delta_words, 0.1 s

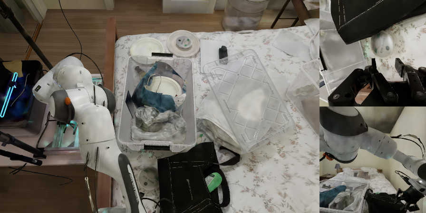R -92 987 39, 20 79 57, -30 61 -74, 43. Camera 1196, 0 89 45, 100 0 0

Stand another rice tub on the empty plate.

R right 1 down 43 away 8 tipaway 5 ccw 2 tipright 3 close 1
